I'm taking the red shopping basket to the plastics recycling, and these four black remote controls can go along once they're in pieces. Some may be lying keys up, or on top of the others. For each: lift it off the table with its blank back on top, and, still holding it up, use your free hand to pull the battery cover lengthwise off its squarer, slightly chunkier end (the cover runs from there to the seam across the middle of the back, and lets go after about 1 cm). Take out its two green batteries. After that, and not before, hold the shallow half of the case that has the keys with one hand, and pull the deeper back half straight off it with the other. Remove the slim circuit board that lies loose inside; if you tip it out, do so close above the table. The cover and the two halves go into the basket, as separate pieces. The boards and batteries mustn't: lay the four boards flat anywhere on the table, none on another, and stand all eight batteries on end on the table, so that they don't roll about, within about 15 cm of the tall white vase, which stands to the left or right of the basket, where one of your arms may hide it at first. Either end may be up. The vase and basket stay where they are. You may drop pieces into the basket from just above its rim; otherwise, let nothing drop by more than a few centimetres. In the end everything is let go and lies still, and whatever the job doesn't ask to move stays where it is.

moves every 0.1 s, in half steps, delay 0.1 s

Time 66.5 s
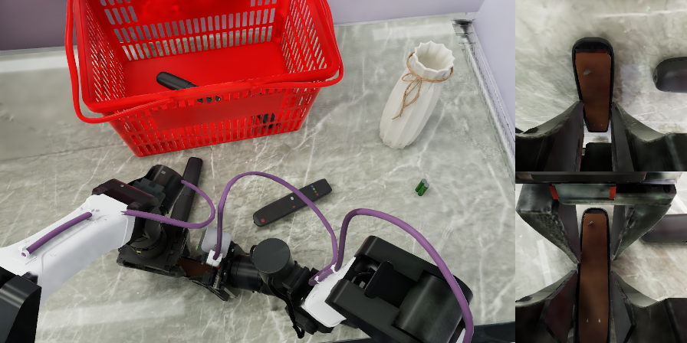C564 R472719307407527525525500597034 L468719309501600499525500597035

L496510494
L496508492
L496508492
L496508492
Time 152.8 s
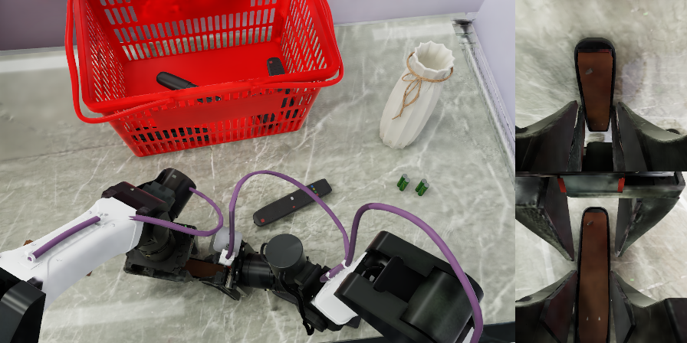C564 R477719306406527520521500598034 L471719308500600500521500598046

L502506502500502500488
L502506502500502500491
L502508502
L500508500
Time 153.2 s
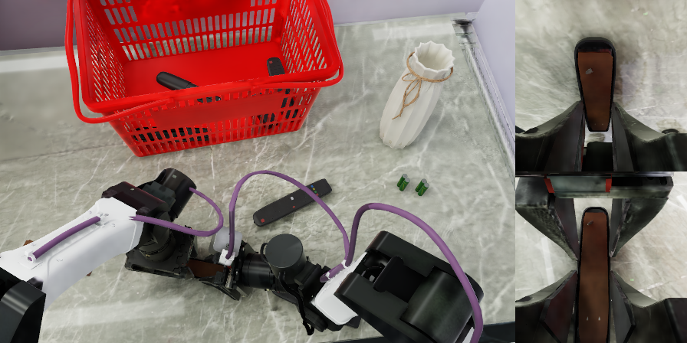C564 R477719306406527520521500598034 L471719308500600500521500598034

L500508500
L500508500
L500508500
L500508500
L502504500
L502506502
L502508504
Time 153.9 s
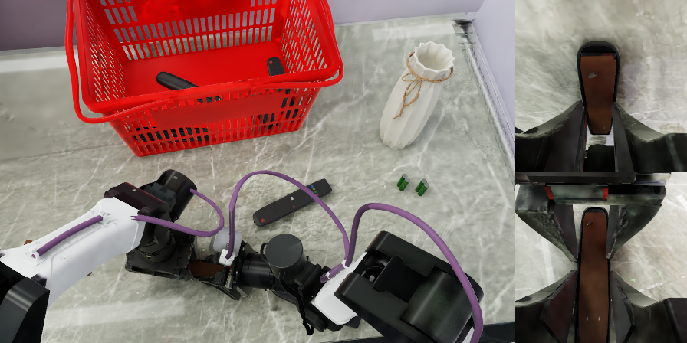C564 R477719306406527520521500598034 L471720307500600499521501598034

L502506504
L502504502
hold
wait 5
L500502502500500500489
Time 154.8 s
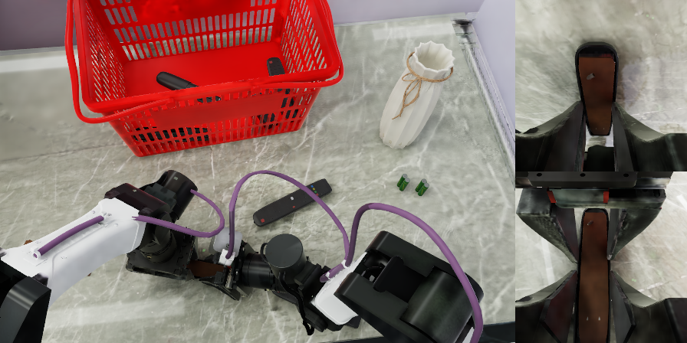C564 R477719306406527520521500598034 L471720307500600499521501598034

L500502502500500500489
L500502500500500500492
L498502496
L498502496
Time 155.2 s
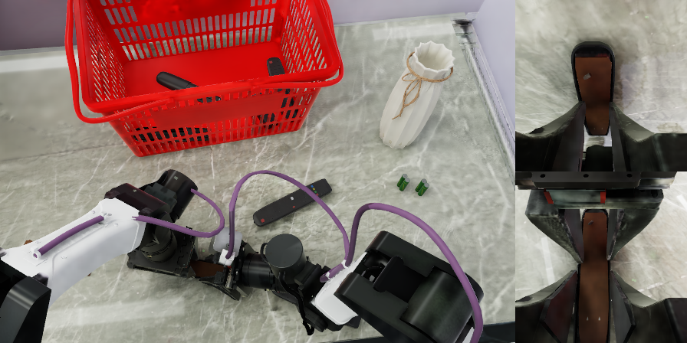C564 R477719306406527520521500598034 L471720308500600500522500598028

hold
L498502498498498500506
hold
hold
L498502496
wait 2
L498502496
hold
R500500500500500500532
R500500500500500500532 L498502496
R500500500500500500531 L498502496
hold
R502506498
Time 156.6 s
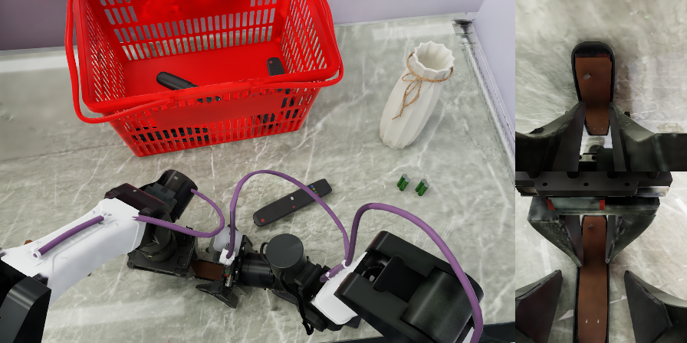C564 R476718307406525521521499598065 L471720308500600500522500598028

R502508498 L498502496
R502508498
R502508498 L498496498
R504508498 L498488496
R502506498 L498482496
R502504498 L498476496
R502504498 L490466499
L484456503
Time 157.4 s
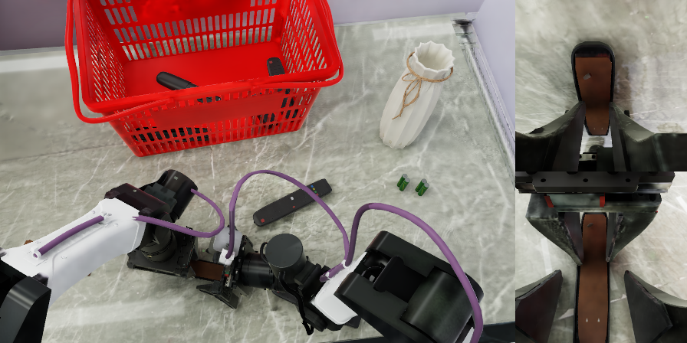C564 R477718307406526521521500598065 L471720308500600500522500598028

L461448508
L445442513
L433442522
L430444526506502496500
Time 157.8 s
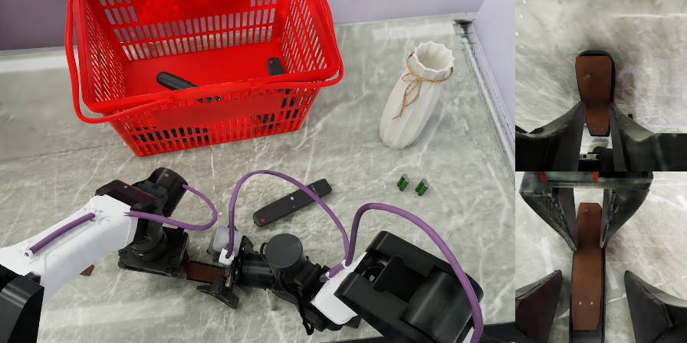C564 R477719307406527520521500598065 L466719307499600497521504598028

L441452523506504496500
L447458519506506496500
L459462514506504496500
L467462512506504496500
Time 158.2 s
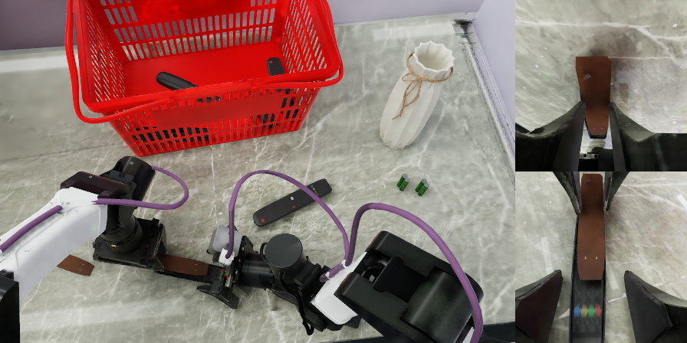C564 R477719307406527520521500598065 L457717310499600497520503598028

L481464509506504496500
L490466507506502496500
L494466506506502496500
L496466506506500496500
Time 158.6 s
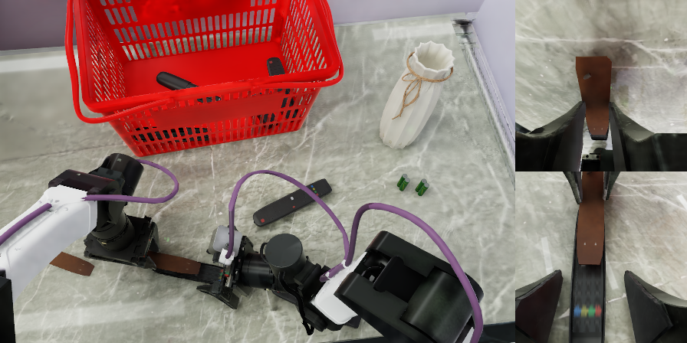C564 R477719307406527520521500598065 L454716311500600497522503597028

L496466508506498496500
L496466508506498496500
L498470508506498496500
L502478508
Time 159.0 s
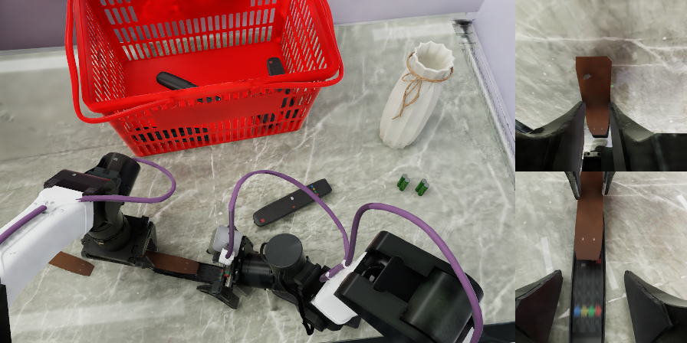C564 R477719307406527520521500598065 L453714311500600498522502598028

L504488508
L504496506
hold
hold
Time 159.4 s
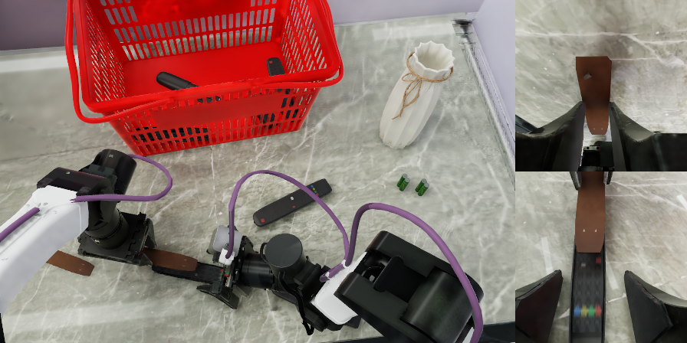C564 R477719307406527520521500598065 L453712311500600499522501598028

hold
hold
R500498500500500500460 L484502497
R500498500500500500460 L466504492500502500500
R500498500500500500460 L437506484500504502500
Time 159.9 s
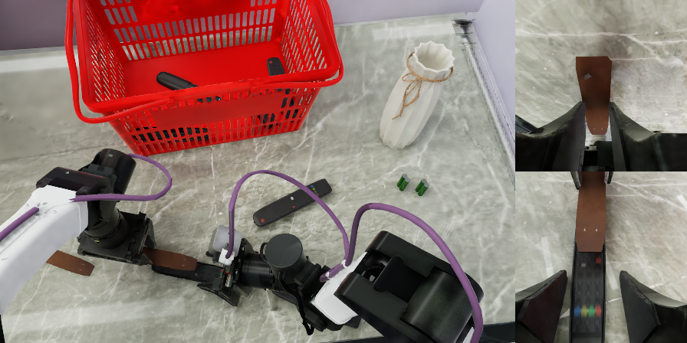C564 R477719306406527520521500598045 L453712312501600499522500598028

R500498500500500500466 L417508473500508502500
R500498500500500500466 L406512462498512502500
R500498500500500500466 L404514462498516502500
R508474498 L404516462498518502500
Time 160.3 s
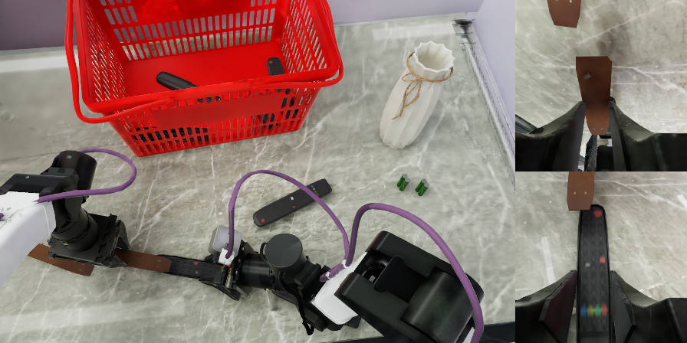C564 R477719306406527520521500598035 L440711310501600500520500598028

R516450497 L406518460498520502500
R532410498500502500490 L406518460500520502500
R550386499500506500490 L408516463500522502500
R568386504496512496490 L412516467502522502500
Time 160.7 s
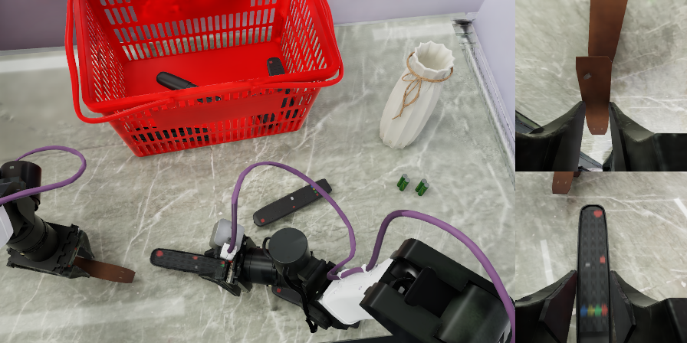C564 R478708307406525522522499597035 L424712306501600499523501597028

R578400507492516492490 L414516469500522502500
R585422511487522487490 L426516472500520502500
R591440515483526483490 L437518474500518502500
R589444527481530483490 L453518481500516502500
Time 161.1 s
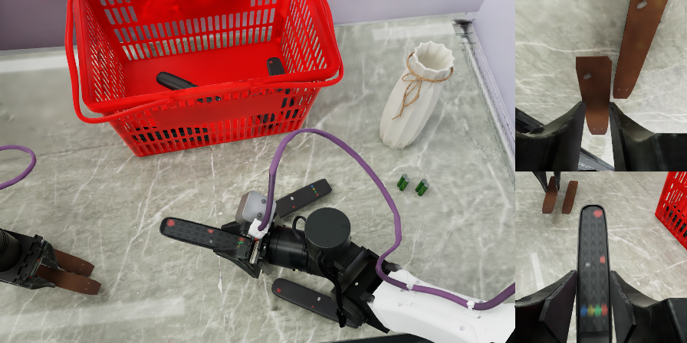C564 R488682310407519531530496595035 L411712302501600500528500596028

R584436537481532483490 L463518486498514502500
R577424555483534487490 L478522493498512502500
R574420563485536489490 L488528497498510502500
R572426572483538489490 L494534502500506502500
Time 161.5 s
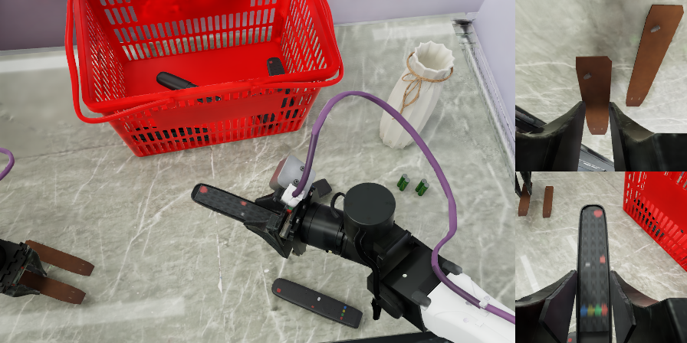C564 R501667316414523544545497589035 L406713300501600500533500595028

R567434580483538489490 L496540502
R558444598483540491490 L498544498
R550452611484540493490 L502546492
R536478630482540493490 L503542490
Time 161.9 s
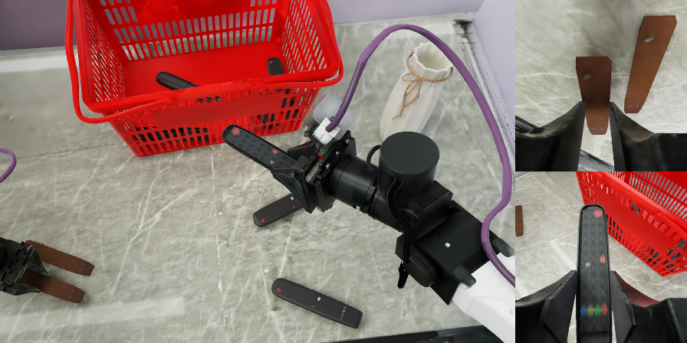C564 R511649329424525560561497579035 L405716301501600501534499594028

R528494640481540491490 L503536490
R519502649482540493490 L500530492
R515502653486540495490 L503526490
R509510657490540497490 L503524490
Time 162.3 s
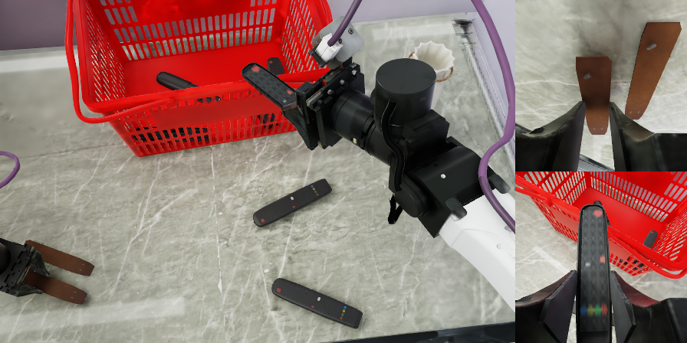C564 R515643349437530572575499566035 L405718301500600502534498594028

R505516659490540497490 L503522488
R499526660492538498490 L503522486
R495532660492534498490 L505520488
R487548650492528498490 L502512492
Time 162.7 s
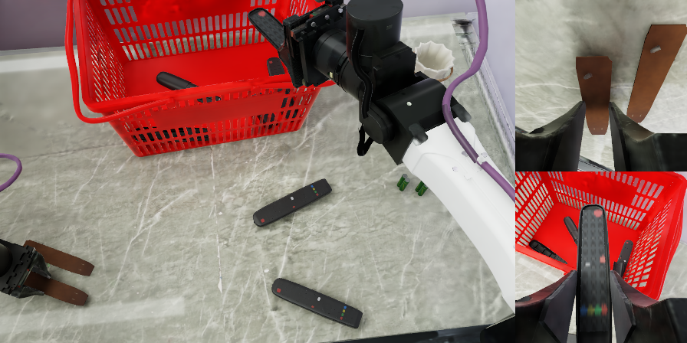C564 R515641373451532581585499552035 L405720301501600500534499594028

R480560641492522498490 L500504500
R475570617492516500490
R472574599492510500490
R480570573490506499490
